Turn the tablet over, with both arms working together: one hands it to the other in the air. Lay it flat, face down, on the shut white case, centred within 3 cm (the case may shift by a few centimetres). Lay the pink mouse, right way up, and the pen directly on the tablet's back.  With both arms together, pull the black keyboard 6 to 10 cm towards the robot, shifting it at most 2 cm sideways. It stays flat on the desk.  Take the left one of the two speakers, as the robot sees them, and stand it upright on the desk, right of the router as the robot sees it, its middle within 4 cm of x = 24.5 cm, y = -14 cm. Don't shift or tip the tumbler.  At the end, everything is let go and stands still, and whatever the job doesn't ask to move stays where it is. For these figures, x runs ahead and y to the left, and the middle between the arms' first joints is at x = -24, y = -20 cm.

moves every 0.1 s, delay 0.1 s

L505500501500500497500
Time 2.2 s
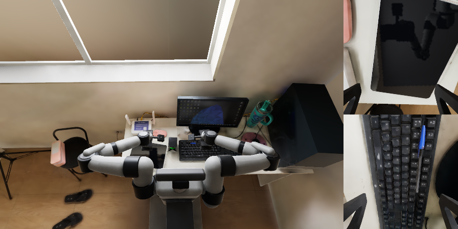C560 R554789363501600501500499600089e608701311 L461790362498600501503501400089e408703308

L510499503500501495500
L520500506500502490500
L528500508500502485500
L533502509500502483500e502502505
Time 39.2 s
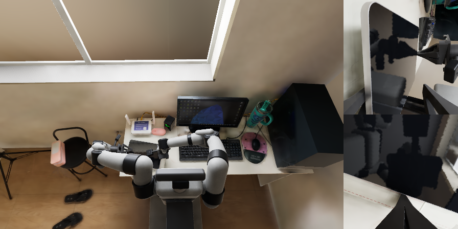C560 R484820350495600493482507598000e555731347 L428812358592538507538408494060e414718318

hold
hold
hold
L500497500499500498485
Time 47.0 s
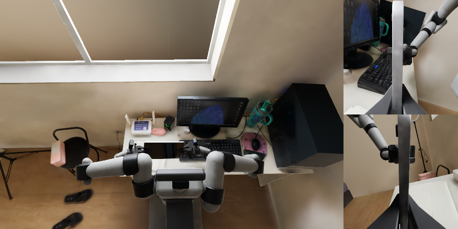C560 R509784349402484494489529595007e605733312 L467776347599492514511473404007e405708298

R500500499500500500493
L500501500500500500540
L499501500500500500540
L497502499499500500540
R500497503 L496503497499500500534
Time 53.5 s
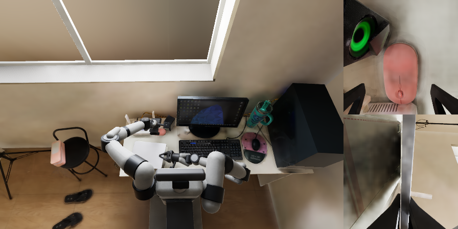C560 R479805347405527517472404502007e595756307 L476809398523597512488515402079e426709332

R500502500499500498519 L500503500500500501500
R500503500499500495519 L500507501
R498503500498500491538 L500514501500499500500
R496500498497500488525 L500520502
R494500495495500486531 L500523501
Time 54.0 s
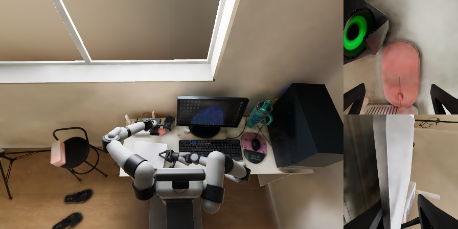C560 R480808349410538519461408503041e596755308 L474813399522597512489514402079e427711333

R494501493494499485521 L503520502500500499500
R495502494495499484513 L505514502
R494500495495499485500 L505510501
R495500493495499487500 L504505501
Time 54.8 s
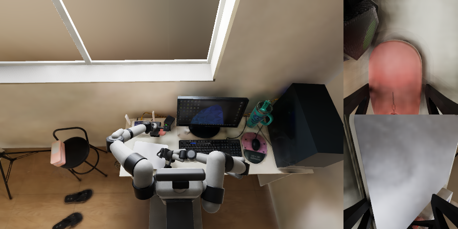C560 R481814349436575516425434512069e594752314 L474823399521597512490514402061e429717335

R499500492496499492500 L502499500500500499460
R498499492496499493500 L502498500500500499460
R498499491496499493500 L502496500500500499460
R499500490497498494500 L501488499
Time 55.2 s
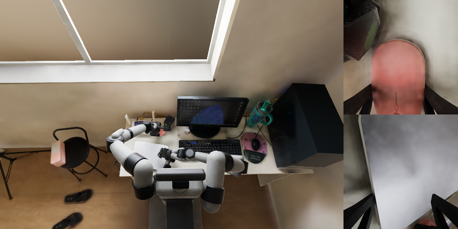C560 R483815349447584514417446515069e593751316 L474823399521597512490515402057e428717335

R501501489497498495500 L501481498
R503502490496499494500 L498474496
R503501490496499494500 L494472494
R501494490496500495471 L489476487
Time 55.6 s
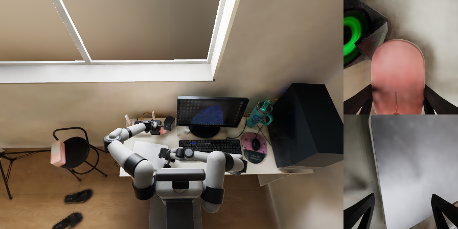C560 R485816349455589513413454516069e592751318 L476815399524596513490516402057e426713333

R501489489495501495471 L486480485499501501490
R503480490493505498467 L484484482
R505475491491510501484e509485502 L484486480
R514477496490513502493e515480499 L485490477500501500490
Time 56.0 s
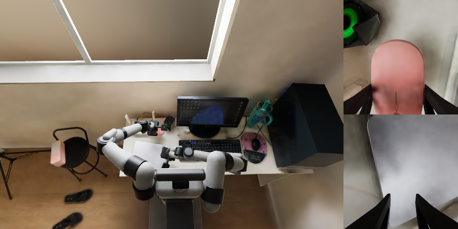C560 R486810348459591510413458525026e593749318 L471807393522597513489515402057e422705328

R522482501489514503500 L485493477
R527487506489515504500 L484495478
R530491510490515504500 L486495478501501500490
R531493506489515504500e519470492 L486495478
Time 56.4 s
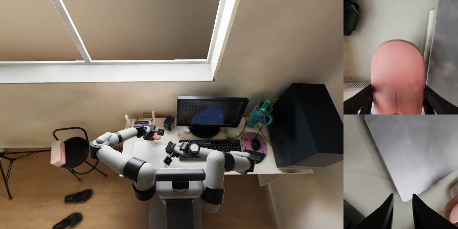C560 R495802352457590508423459548022e600741316 L466805383523597512488515402057e417700321

R530492507489515504500e518466494 L485495477
R531491510490515504500 L485496478
R530489512491516505500 L485498478501501500490
R530495509490516504500 L486500478e490495479
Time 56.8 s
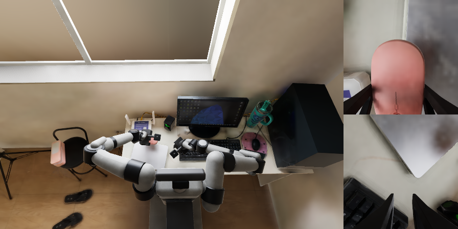C560 R507798358453588506439463570022e606730313 L460805374523597512487515402057e414696314

R530498508489515504500e508469495 L486502477e491496480
R530503507489515505500e506470496 L486505475500500500490
R533504512491516504500 L487506475
R530504511491516505500 L487505475501501499490
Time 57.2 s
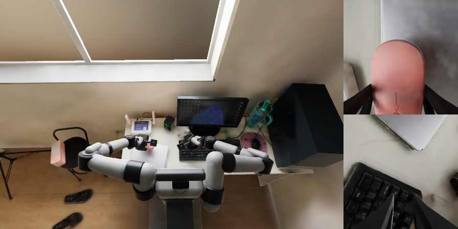C560 R520798364449586506460470587022e610720310 L455806365522597513486516402057e411694307

R529506510490515505500 L488503477
R516506502493508503500 L492502484
R513503502494507504500 L494501487
R512502502493509505500e500490499 L495501487501501500490
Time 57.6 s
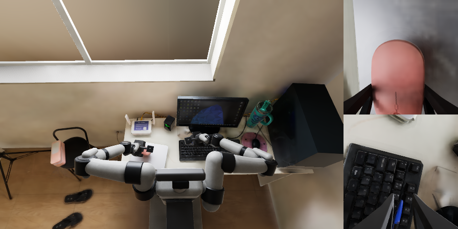C560 R530799369447585508478478595022e612716308 L450808357523596513485517402057e410692301

R519504506494510503500e500489500 L493502485
R509501501496505503500 L496501489
R503499501497503503500 L498500493
R504502501497504503500 L497500491500501499490
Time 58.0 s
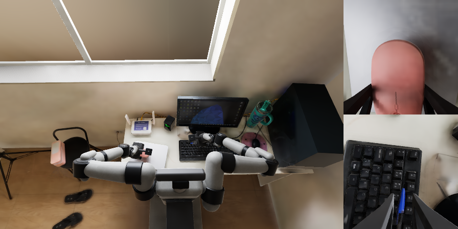C560 R536801371445583508489484598022e612714308 L448809353522596514485517403057e409692299

R506503502497505503500 L496501489
R504502500497504503500 L496501492
R503501499497503503500 L497500494
R502501498498502503500 L498500494
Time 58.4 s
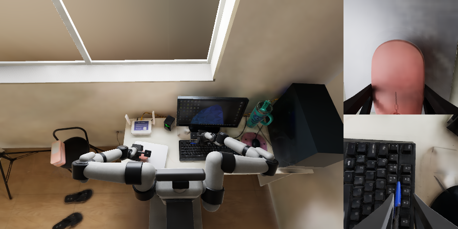C560 R539802373445583509496486599022e612714308 L446809350523596513484517403057e409691297

R500502498 L498500494
R499502498498501502500 L499500495
R499502498498501502500 L499500494
R498502498 L499500495
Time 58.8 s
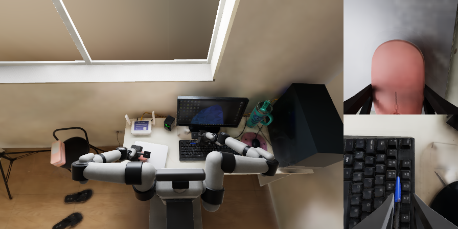C560 R541803373445583509498487599022e612714308 L445810348523596513484517403057e409691296

R497501497 L500500496
R495499496 L501499498
R495499497 L501499498
R495499497 L501499498
R495499497 L501499498
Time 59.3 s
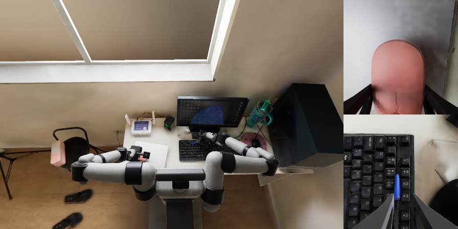C560 R542804374445583509498488599022e612714308 L445810347523596513484517403057e409691295

R496499497
R497500498
R498500498
R498500498
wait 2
R499504499 L501502500
R499508499 L501504500
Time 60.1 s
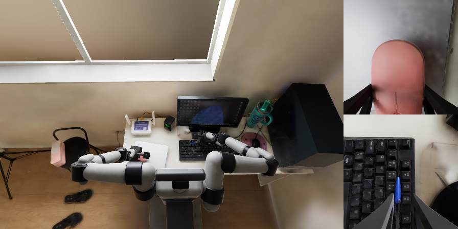C560 R541803373443582509498488599022e612714308 L445809347523596513484517403057e409691295

R498513498 L501509500
R498517498 L500513500500499500490
R499517499 L499515501
R499514499 L498514501499497501490
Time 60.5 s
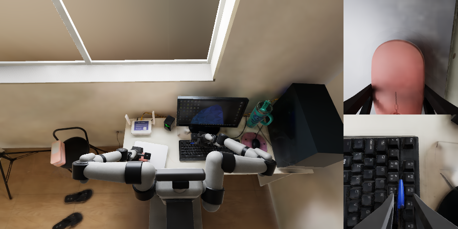C560 R539808373443581508499489599022e611718308 L447812347525596514484518403057e409692297

R500510499 L498511502
R501507500 L498507503
R501504500501500499494 L497504503500499501523
R502502500501500499494 L496503503501499501523
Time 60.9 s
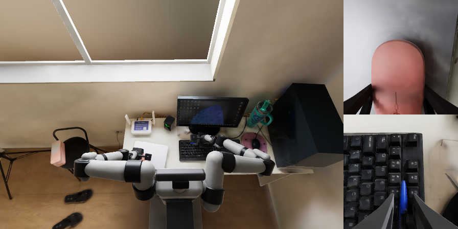C560 R539811372442581508499489599021e611720309 L447815346525596513485517403058e409695299

R501502500501500499479 L496500504501499501521
R502502500500500499483 L495499502500499501505
R502501499500500499490 L493489502
R501500499500500499490 L491479502
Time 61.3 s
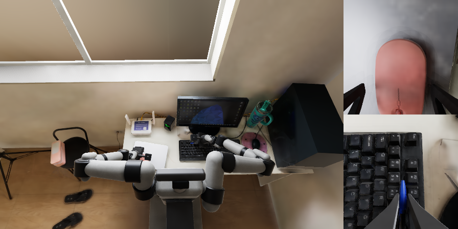C560 R539811373442581508499489599010e611720309 L447815347524596515486518403079e409694299

R501495499500500499490 L488472504
R500489499 L484472503
R491483497 L477476503
R484479499 L475478504
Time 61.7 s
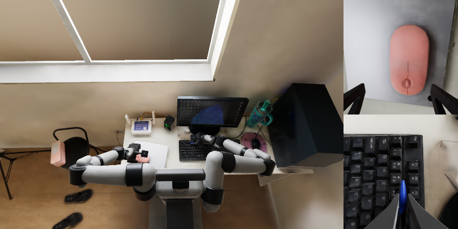C560 R538809372443582509499489599010e611719309 L442804349524596515486519403079e409688291

R473481499499502501490 L477484504
R468487498 L478487506
R465490497499501501491 L484490504
R464493497498501500491 L488493502
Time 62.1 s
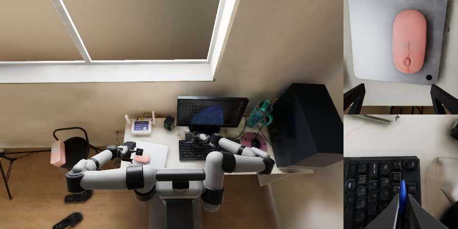C560 R529804371444582509500490599010e610720311 L435798349525596515486518403079e410685285

R463495500499502500491 L490496502
R461495498 L492497502
R460496497499501501491 L493498502
R461496498499502500491e482515521 L495499502
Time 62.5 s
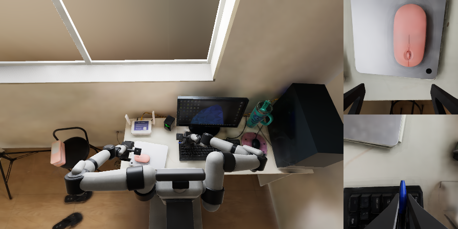C560 R515803370445583509503491600010e605727317 L433797349524596515486518403079e410684283

R461495497e480514522 L496500501
R463496499499501501491 L496500501
R464497500499502500491 L496500501
R462497496498502500492 L496500501
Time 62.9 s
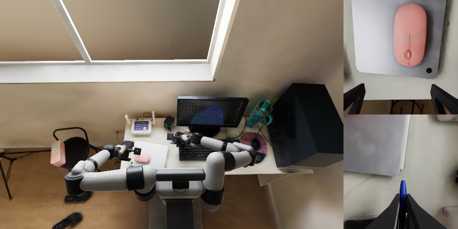C560 R500802369445583510505491599009e597734324 L433797349524596515486518403079e410684283

R460498495498501501492 L497500501
R461501496498501501492
R463503494497501500492
R463504494498501500492
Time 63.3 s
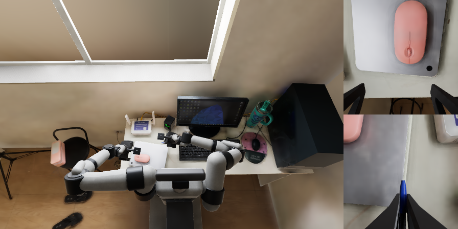C560 R485802369446583510507492599008e586743331 L432796350524596514486518403079e410684283

R462506495498502500492
R464508494
R467507495
R473506497499501500492
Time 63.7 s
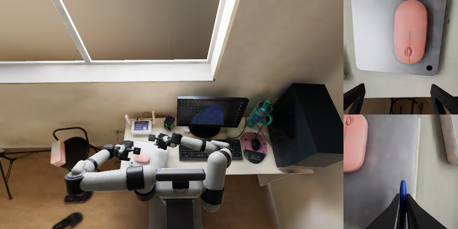C560 R471805367446584509509495599008e574750334 L432796350524596514486518403079e410684283

R480506499
R484505498
R488504499
R491503499
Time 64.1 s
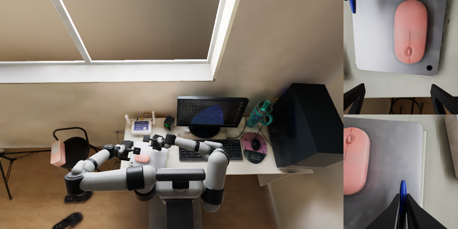C560 R463807366446584509510496599008e566754335 L432796350524596514486518403079e410684283

R493502499499501500492
R494503499
R495503500
R496502501
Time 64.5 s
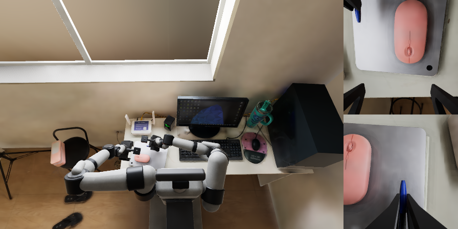C560 R460808365446584509511497599008e563755335 L432796350524596514486518403079e410684283

R496501501
R496502500
R496502500
R498502500
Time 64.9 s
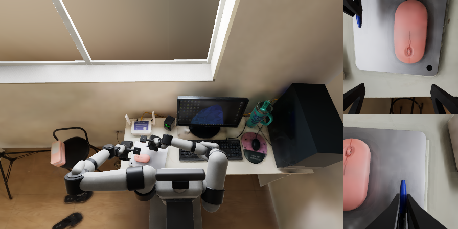C560 R458808365446583509511497599008e561756335 L432796350524596514486518403079e410684283

hold
hold
hold
R501503500
R501504500
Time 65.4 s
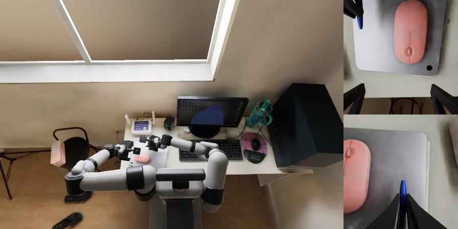C560 R458809365446584509511497599008e560756335 L432796350524596514486518403079e410684283

R500509500
R500512500
R499512499
R498511499
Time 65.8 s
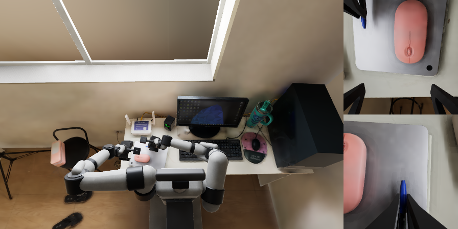C560 R458813365447584509511496599008e560757335 L432796350524596514486518403079e410684283

R499508500
R499505499
R498501499500500500522
R499501499500500500522
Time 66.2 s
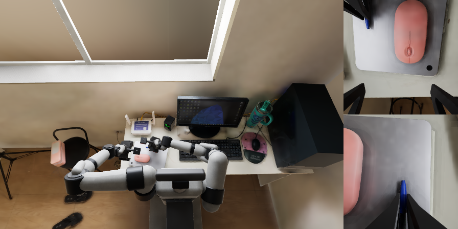C560 R458815366447584509511496599010e560757334 L432796350524596514486518403079e410684283

R499500499500500500517
hold
hold
hold
